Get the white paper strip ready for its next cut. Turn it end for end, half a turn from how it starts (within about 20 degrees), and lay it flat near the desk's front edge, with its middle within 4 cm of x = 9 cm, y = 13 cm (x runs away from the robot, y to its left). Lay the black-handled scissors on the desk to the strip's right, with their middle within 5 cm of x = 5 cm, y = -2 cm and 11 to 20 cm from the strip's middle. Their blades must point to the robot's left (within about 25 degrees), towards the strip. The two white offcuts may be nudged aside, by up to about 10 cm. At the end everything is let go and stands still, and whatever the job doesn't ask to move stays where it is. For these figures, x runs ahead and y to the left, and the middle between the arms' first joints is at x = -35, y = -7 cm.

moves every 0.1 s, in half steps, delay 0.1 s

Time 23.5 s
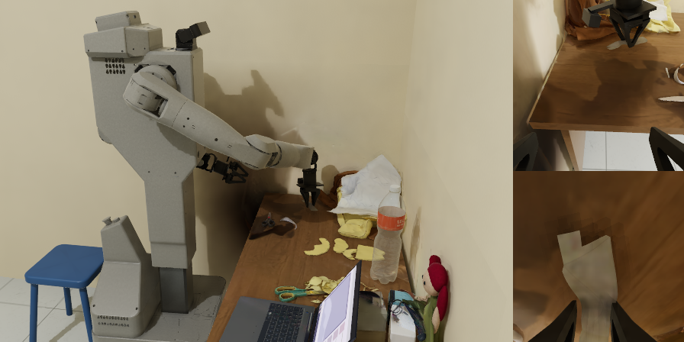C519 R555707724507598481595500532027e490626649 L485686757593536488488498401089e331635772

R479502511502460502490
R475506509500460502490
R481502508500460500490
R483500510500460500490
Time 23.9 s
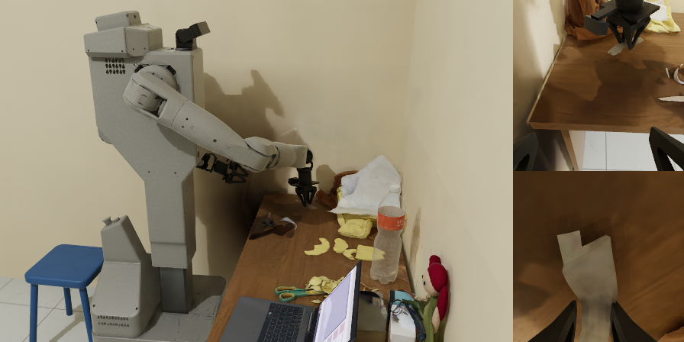C519 R550707726509598484583501555027e489627647 L485686757593536488488498401089e331635772

R487496512500460498490e492512485
R487496512502460498490e488516485
R477504513502462502490
R473510507500460502490
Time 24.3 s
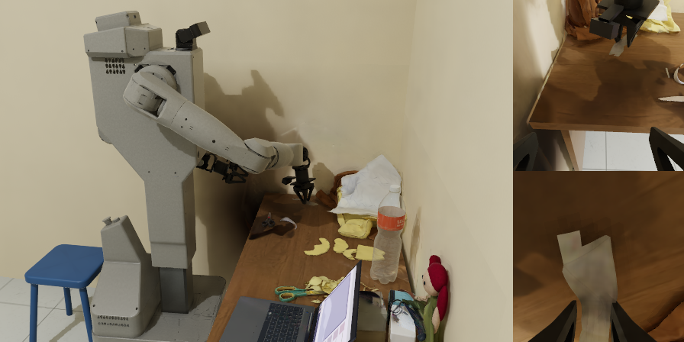C519 R549705729515598488564500577027e489627644 L485686757593536488488498401089e331635772

R481504508500460500490
R485498510500460500490e488514485
R487496512500460498490e484520488
R477502513502460500490
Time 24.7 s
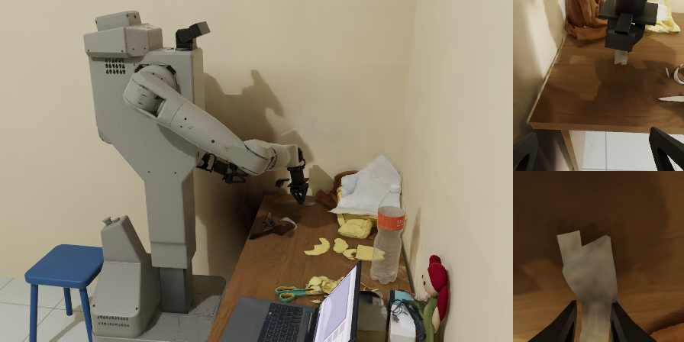C519 R546705731518598492539500592027e488627641 L485686757593536488488498401089e331635772

R469512510500460502490
R477504509500460498490
R487496510500460496490e488514485
R487492512502460496490e484520486
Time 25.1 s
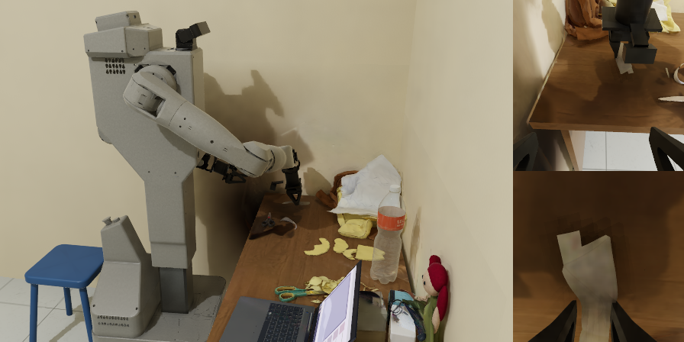C519 R541707733520598497510501600027e487628638 L485686757593536488488498401089e331635772

R478502515502462500490
R467514510500460502490
R479504511500460500490e488512487
R487494510502460498490e486514488
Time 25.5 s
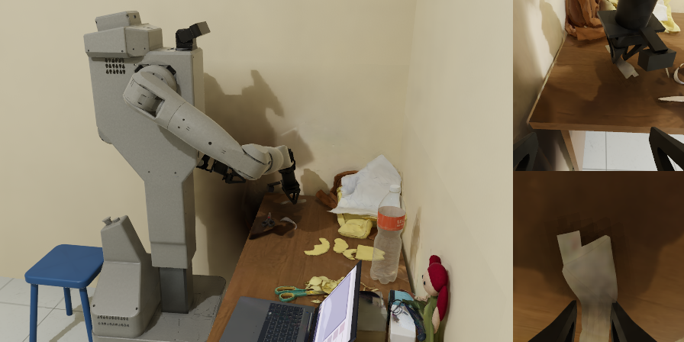C519 R538707735521598504477501597027e486630635 L485686757593536488488498401089e331635772

R483500512502462500490
R471510509500460502490
R477506511500460500490
R485496510500460500490e507488491
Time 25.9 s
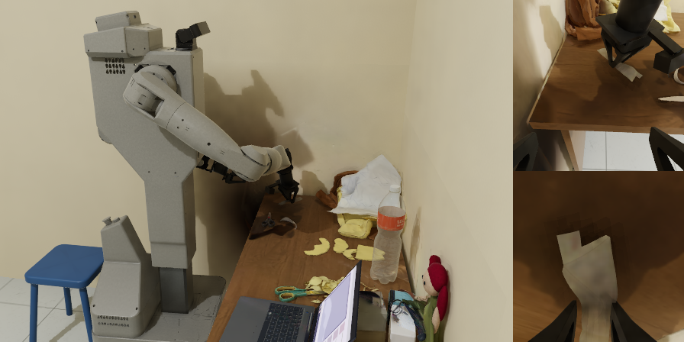C519 R534708738519598510453500588027e485630633 L485686757593536488488498401089e331635772

R489494509500460500490e509484493
R483498510502460500490
R481500510500460498490
R483498510500462498490
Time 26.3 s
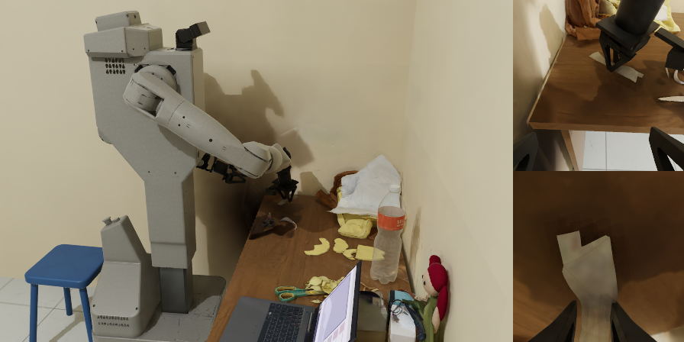C519 R531707740516597516430500571027e488626632 L485686757593536488488498401089e331635772

R485496512502460500490
R485494512502460500490
R489496509500460498490
R486494516500460498490
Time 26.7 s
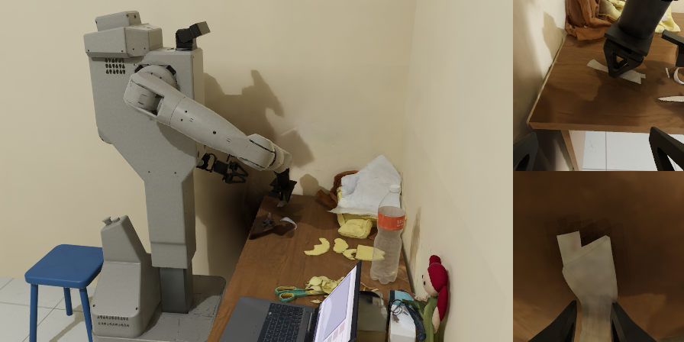C519 R528708741510597520413499548027e491619631 L485686757593536488488498401089e331635772

R486500518500460498490
R488502520500460498490e508492519
R493510513500470498490
R491522507500482502490
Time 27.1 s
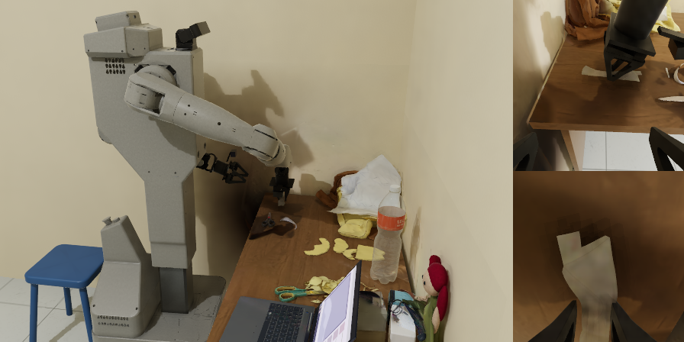C519 R526708743506597522402501522027e495613634 L485686757593536488488498401089e331635772

R491524505500486502490e493518507
R495518505500488500490e493516507
R491518507502488502490
R491516507502488502490
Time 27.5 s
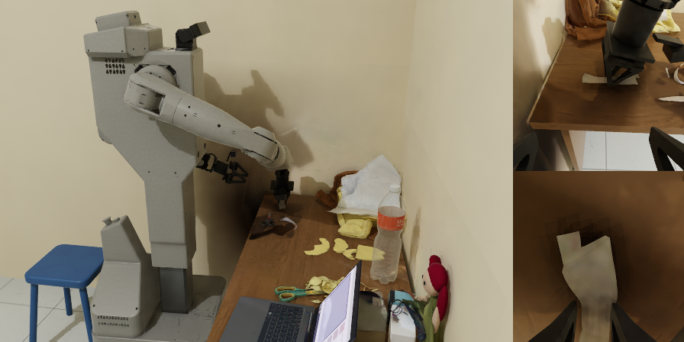C519 R525712743503598522401500511027e494615636 L485686757593536488488498401089e331635772

R495512507500492502490
R495506505
R493502507
R493502507
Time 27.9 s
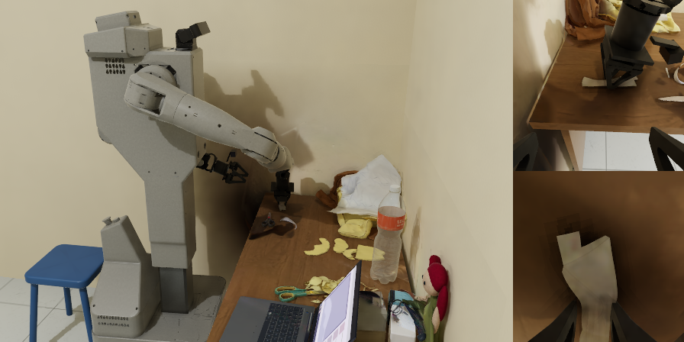C519 R525713743502598521400500508027e494616637 L485686757593536488488498401089e331635772

R493502505
R493502505
R493502505
R495502505
R496502502
R496502502
hold
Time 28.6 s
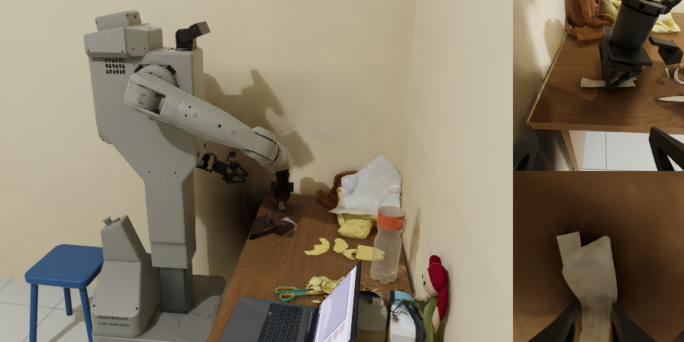C519 R525713744502598522400500507027e494616637 L485686757593536488488498401089e331635772

hold
R498502498500500500528
R500500498500500500528
R500500498500500500523
R504500498500500498505
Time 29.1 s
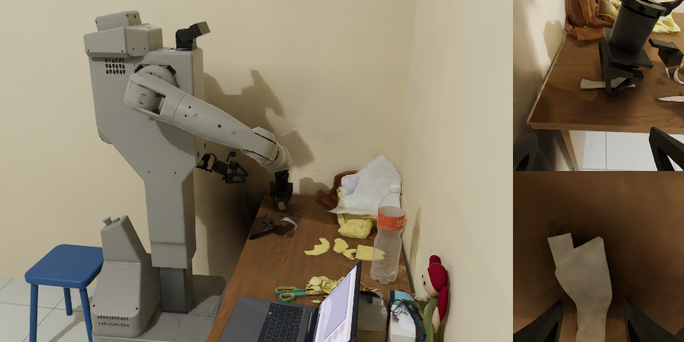C519 R523714744500598522400499507050e494616637 L485686757593536488488498401089e331635772

R506500497
R506500499
hold
R504480498
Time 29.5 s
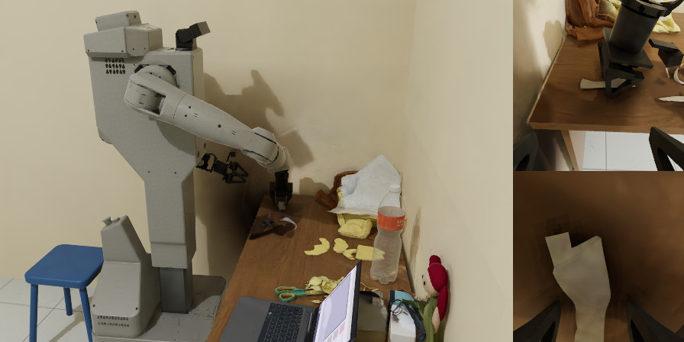C519 R523714744500597522400499507052e494616637 L485686757593536488488498401089e331635772

R504462498
R497440494
R505422489
R508418481
